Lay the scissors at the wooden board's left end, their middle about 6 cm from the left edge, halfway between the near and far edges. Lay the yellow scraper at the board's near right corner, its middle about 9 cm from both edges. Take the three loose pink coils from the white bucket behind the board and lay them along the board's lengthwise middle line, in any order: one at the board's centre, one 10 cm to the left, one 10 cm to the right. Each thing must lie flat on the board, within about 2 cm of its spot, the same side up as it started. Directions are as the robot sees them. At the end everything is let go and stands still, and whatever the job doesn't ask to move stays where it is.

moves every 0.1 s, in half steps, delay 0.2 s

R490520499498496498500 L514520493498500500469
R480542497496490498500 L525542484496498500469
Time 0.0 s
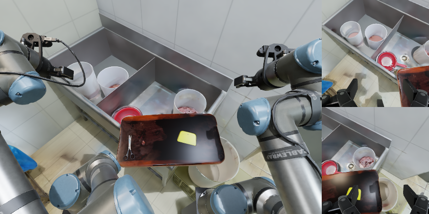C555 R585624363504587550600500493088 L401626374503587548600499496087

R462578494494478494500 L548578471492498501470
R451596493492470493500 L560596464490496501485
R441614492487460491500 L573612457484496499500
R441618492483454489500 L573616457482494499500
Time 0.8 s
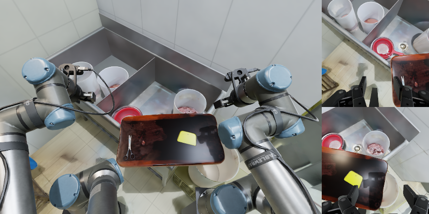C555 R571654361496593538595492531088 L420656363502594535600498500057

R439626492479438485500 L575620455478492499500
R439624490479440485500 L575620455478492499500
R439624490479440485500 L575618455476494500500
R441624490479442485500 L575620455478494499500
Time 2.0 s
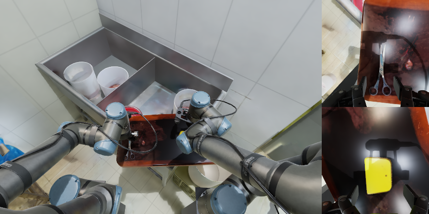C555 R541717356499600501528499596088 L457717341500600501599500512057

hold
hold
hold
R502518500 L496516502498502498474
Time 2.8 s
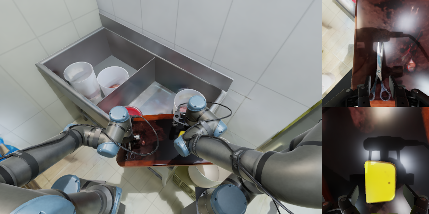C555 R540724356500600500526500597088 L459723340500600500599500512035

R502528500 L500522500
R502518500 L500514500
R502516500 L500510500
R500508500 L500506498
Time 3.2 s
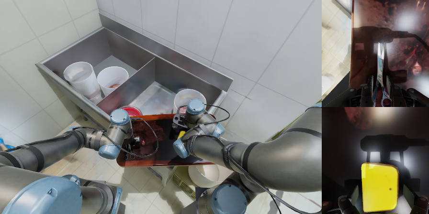C555 R540730357500600500526500597088 L458728340500600500599500511030

R500504498
R500500498500500500481 L500500500500500500470
R502500498500500500481 L500502500500500500470
R502500500500498500482 L500502500500500500471
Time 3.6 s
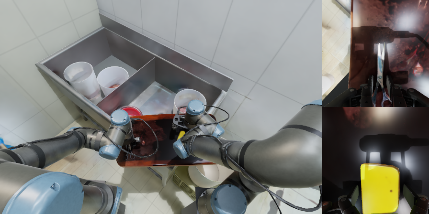C555 R540731357500600500526500597087 L458729340500600500599500511030

R500500500500498500495 L500500500500500500486
R500500500500500500495 L500496498500500500488
R500500500500502500495 L500498500500500500489
R500488500 L500486500500500500489
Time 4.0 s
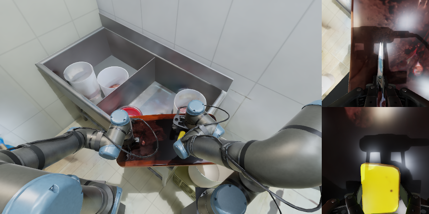C555 R540731357500600500525500597074 L458729340500600500599500511012

R500474500 L500472500
R498464502 L500462502
R498464502 L500464502
R498478502 L500476502
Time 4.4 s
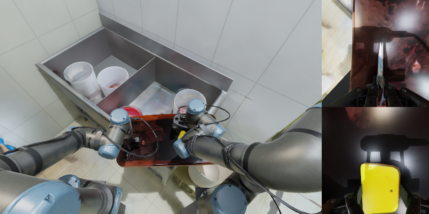C555 R540728356500600500526500597074 L458725339500600499599500511012

R500490502 L500488504
L500498504
hold
hold
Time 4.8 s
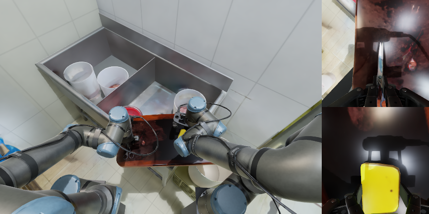C555 R540725357500600500526500597074 L458722340500600500599500511012

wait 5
R521498487500500500486 L497498514
R544496473 L494498528500504500490
R579494453 L491500549500508500490
R597492446 L490502557500512500490
R605494441 L489506555500510500490
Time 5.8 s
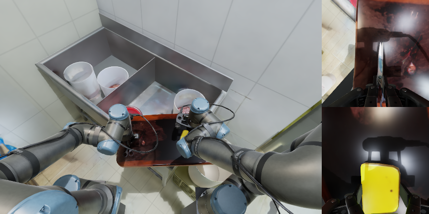C555 R545725354500600500526500597074 L458722343500600500600500509012

R601498444 L489512545500506500490
R577508455 L494522526
R558516466 L495528516
R529528482 L498524504
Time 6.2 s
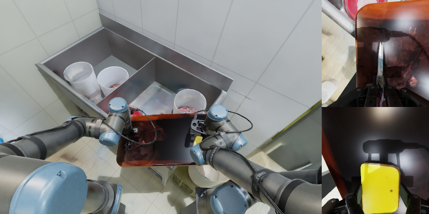C555 R564724343500600500526500597074 L456724353500600500600500504012

R515536489 L498518498
R504530496 L500512496
R504520496 L500510496
R504508498498498498514 L500508496500500500519
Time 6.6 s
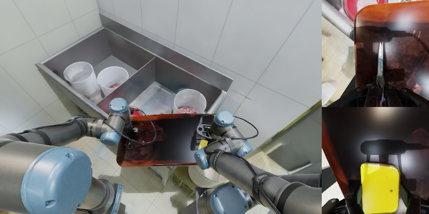C555 R567729341500600500526500597074 L455727354501600500600499504012

R504506498498498498514 L500504496500500500519
R502504498500500500514 L500504496500500502519
R500502500500500500507 L500502498498500502509
hold
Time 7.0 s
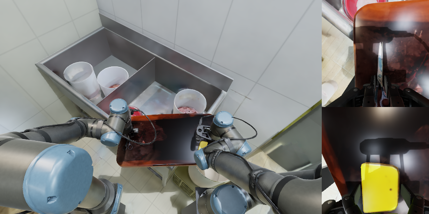C555 R568730341500600500525500597084 L455728354500600500600499504026

hold
hold
hold
R500472500500502500485 L500476498
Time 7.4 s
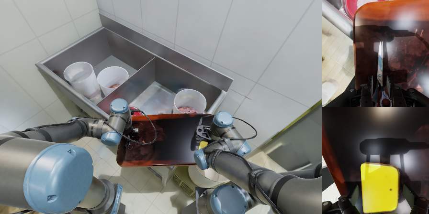C555 R568731341500600499525500597088 L455728353500600500600500504031

R500444502500502500485 L500454498
R497412542500508498486 L496410502502500500540
R495406578498514496500 L492388502502500500540
R492430627496522492500 L466372502502500500540
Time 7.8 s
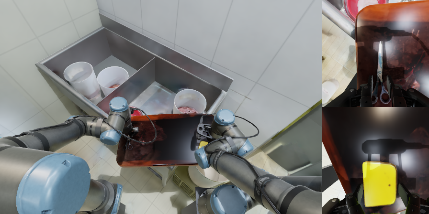C555 R568725342500600499526501597073 L455723353500600499600500504031

R493462643493526490500 L442376502500500500540
R492492657491528489500 L406398502500500500532
R492496657491530489500 L390414503500500500520
R490502657491532489500 L374436500500500500508
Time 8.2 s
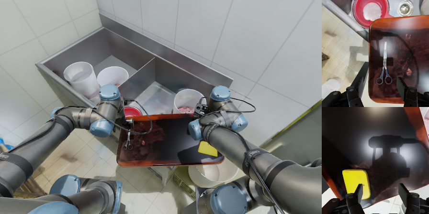C555 R566713363505600496538501592072 L448702353500600500600500504074

R490502657491534489500 L370442502
R492508655491532489500 L370450500
R492512655491528491500 L374452502
R495540647493524490500 L400460500
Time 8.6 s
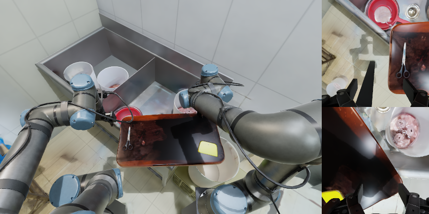C555 R564713395511599489558503581072 L423689353500600500600500504088

R495564639494520492500 L420470501
R501600604496516494500 L460484501
R501616580496512496500 L482492501
R507634542496512496500
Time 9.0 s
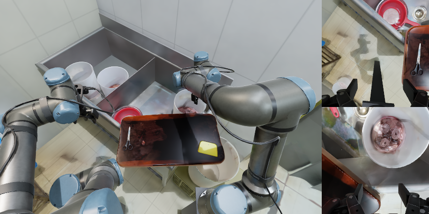C555 R563721418514598484568502574072 L409684353500600500600500504088

R506638530494512496500
R508644507494514496500
R508644503494516496500
R508644498496516496500
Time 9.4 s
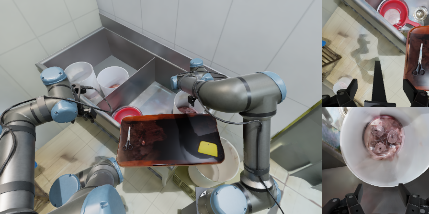C555 R564744426515597480573503568072 L408684353500600500600500504088

R508644499496514498500
R506640500496512498500
R506634500496510498500
R502616502498506498500
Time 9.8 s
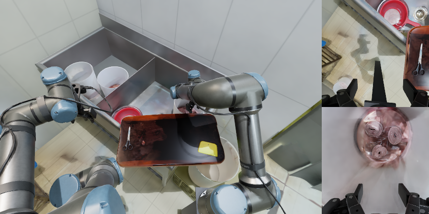C555 R565770426515596476579503561072 L408683353500600500600500504088

R498604504
R494588506
R492582506
R494550504
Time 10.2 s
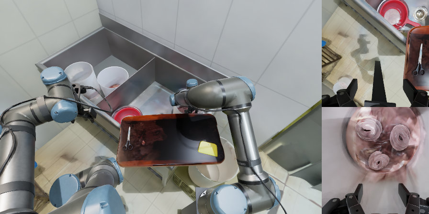C555 R565790427515596474581503558072 L408683353500600500600500504088

R496524502
hold
hold
hold
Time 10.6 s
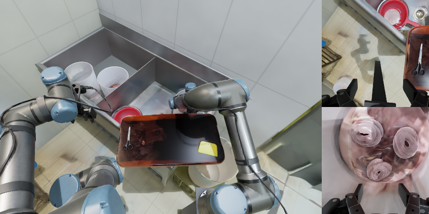C555 R564798427515596474581503558072 L408683353500600500600500504088

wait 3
R494516504500502500500
R489532509502504500500
R487544509
R490542507
R494536504
R496532504
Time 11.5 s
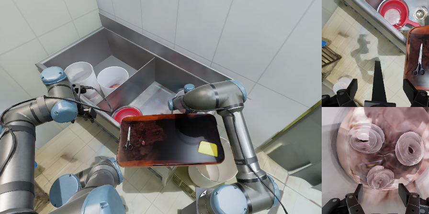C555 R562804428514596475582503557072 L408683353500600500600500504088

R496524502
R498520502
R498510502500502498460
R500506502500502498460
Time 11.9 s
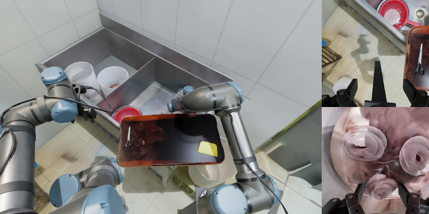C555 R562809429514596475582503557072 L408683353500600500600500504088

R500502500500500500460
R500504494498500502473
R500504494498500500479
R500504494498500500479
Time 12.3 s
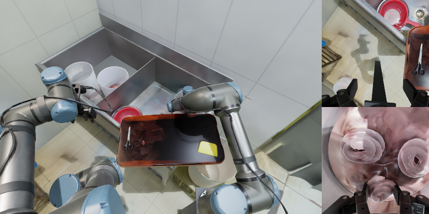C555 R562810430515596475582502556051 L408683353500600500600500504088

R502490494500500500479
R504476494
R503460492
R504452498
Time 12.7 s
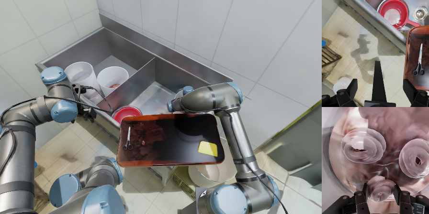C555 R561809429514596475582502557051 L408683353500600500600500504088

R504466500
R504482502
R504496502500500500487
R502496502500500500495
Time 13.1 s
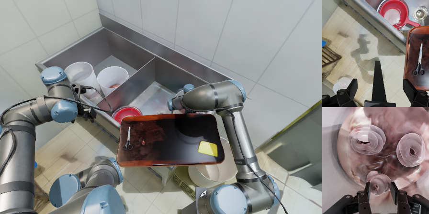C555 R562803428514596475583503556039 L408683353500600500600500504088

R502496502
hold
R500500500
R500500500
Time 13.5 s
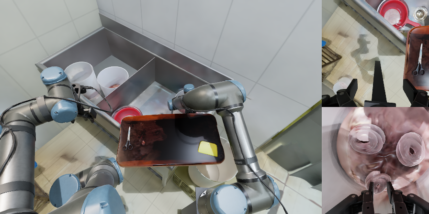C555 R562803429514596475583503556030 L408683353500600500600500504088

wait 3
R498496494500510498540
R497490490498522496540
R495484486498538494540
R495482486498548494530
R493482488500544494519
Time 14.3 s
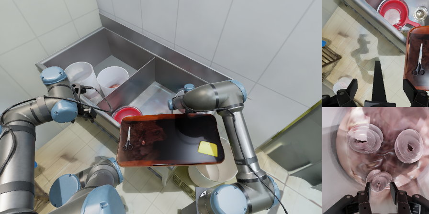C555 R562802427514595473587502549048 L408683353500600500600500504088

R495484488500538494507
R498490492500520496500
R498496496500508498500
hold
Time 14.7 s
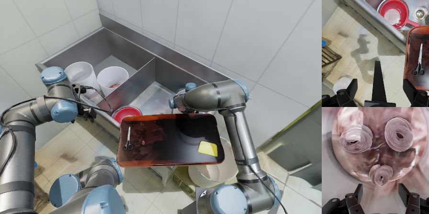C555 R561799425510595470597498526073 L408683353500600500600500504088

hold
hold
hold
R502518500
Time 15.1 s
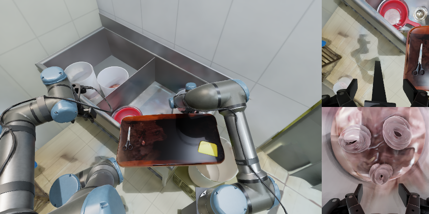C555 R561799425510595469597498524073 L408683353500600500600500504088

R504536502500498500500
R504548504
R504544502
R504538500
R504536500
R504528502
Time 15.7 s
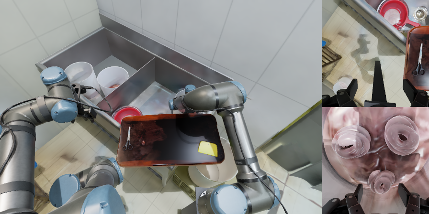C555 R561806425510595470597498525073 L408683353500600500600500504088

R502522502
R502514500500498500460
R502510500500498500460
R502506500500500500460
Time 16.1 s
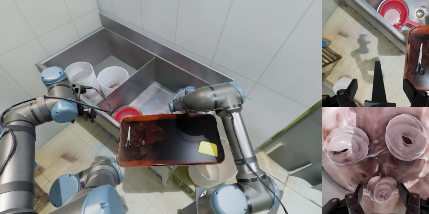C555 R561810426510595470597498525073 L408683353500600500600500504088

R504506498500500500472
R502500494500500500483
R502506496500500500483
R502488496498502500483
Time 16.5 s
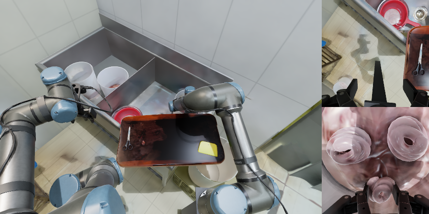C555 R561809426510595470597498526047 L408683353500600500600500504088

R502476496
R500462496
R500456500
R500470500
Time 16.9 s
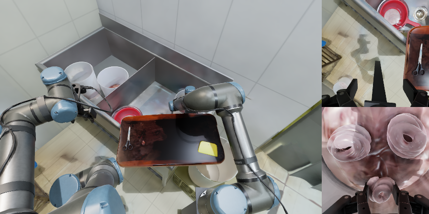C555 R561807425510595469597498526047 L408683353500600500600500504088

R500486500
hold
hold
hold
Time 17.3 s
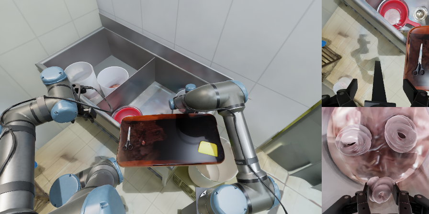C555 R561802425510595469597498525047 L408683353500600500600500504088

R500472500
R500442498502498498490
R500402498
R500382500
R494362502
R490352505
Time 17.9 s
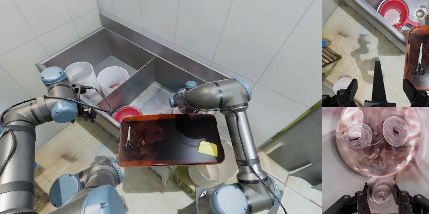C555 R561788425511595470596497526047 L408683353500600500600500504088

R486346505
R486344507
R484344505
R484342507
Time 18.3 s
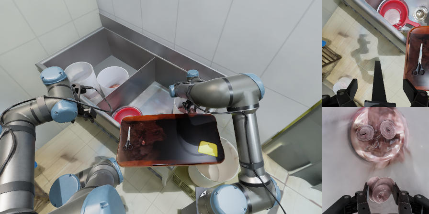C555 R560765425511595470596497526047 L408683353500600500600500504088

R476342500
R467344490
R448360463
R432374446
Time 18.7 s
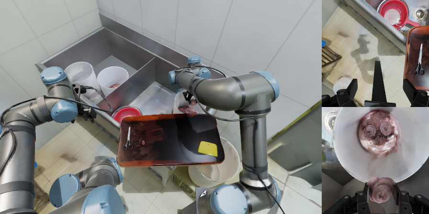C555 R557737425511595470596497526047 L408683353500600500600500504088

R415410415
R404436400
R397472384
R395488386
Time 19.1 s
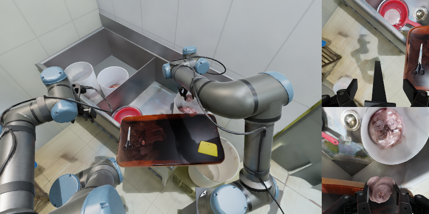C555 R544716414511595470596497526047 L408683353500600500600500504088

R396500382
R396500382
R396502380
R396502382
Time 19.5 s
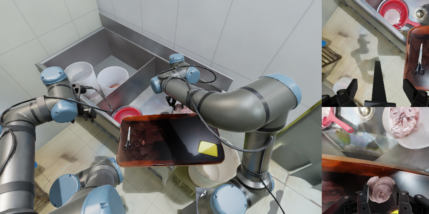C555 R526714393511595470596497526047 L408683353500600500600500504088

R396502382
R396502382
R405512392
R416520405
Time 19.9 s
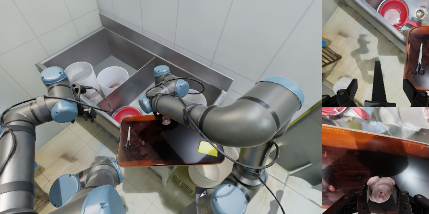C555 R507714372511595470596497526047 L408683353500600500600500504088

R440536432
R457544451
R478554475
R489558487
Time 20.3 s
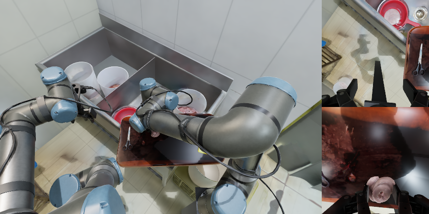C555 R493718356511595470596497526047 L408683353500600500600500504088

R498546498
R500532498
R500514500500500500526
R500510498500500500526
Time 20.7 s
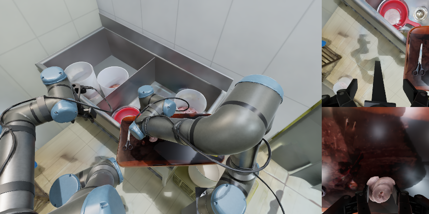C555 R491727354511595470596497526047 L408683353500600500600500504088

R500504500500500500526
R500504500500500500518
R500502500500500500506
hold
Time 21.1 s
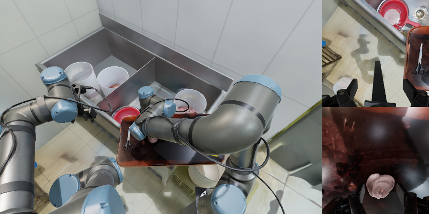C555 R491728354511595471596497526070 L408683353500600500600500504088

hold
R502474502
R502446504500502500500
R527420542504520496500
R551420581506538494500
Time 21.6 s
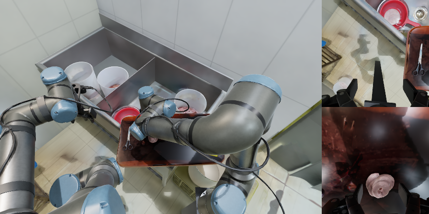C555 R492726354511595470596497526073 L408683353500600500600500504088

R578444619509560491500
R584468627509570491500
R588490633513580489500
R588496633513584487500
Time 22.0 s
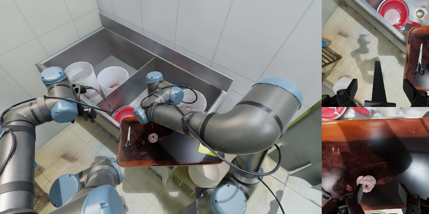C555 R501714368507596471600493501073 L408683353500600500600500504088

R588500631513586487500
R586500629511588487500
R586500629513588487500
R588498631513586487500
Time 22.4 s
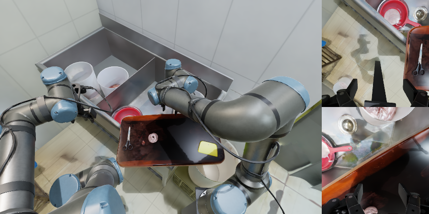C555 R519714394500597477582487444073 L408683353500600500600500504088

R591504635513582487500
R591510635511578489500
R584538629509566489500
R580558621507556492500
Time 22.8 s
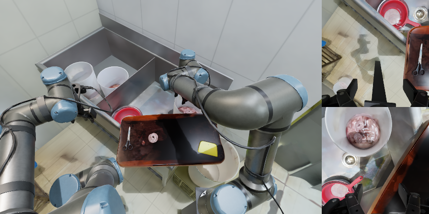C555 R532714415498599485547487413073 L408683353500600500600500504088

R562592598504544494500
R549608581502538494500
R529630552498538494500
R519636541498542492500
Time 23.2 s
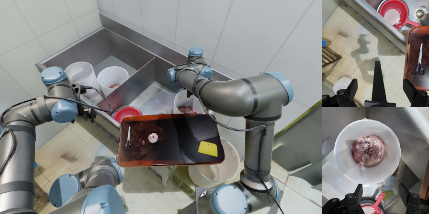C555 R546729436499599489512489401073 L408683353500600500600500504088

R507642524498548492500
R503642520497550490500
R503642516498548492500
R501642516498546492500
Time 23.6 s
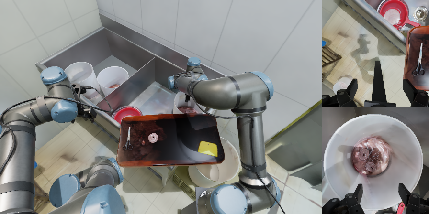C555 R548751442500599488487488402073 L408683353500600500600500504088

R501638514498538494500
R501634512498532494500
R496616506500518496500
R492602502500508498500
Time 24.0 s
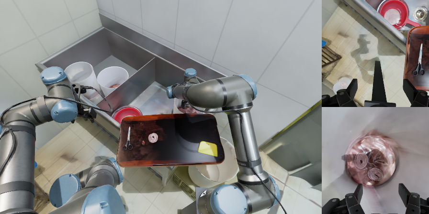C555 R548779444501599485459487410073 L408683353500600500600500504088

R488586499
R486580499
R490548499
R494520500
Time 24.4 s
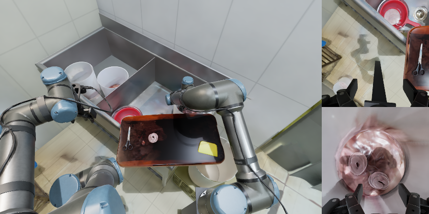C555 R547794444502599485455487411073 L408683353500600500600500504088

hold
hold
R494516502500498500500
R492532502500496502500
R490544501
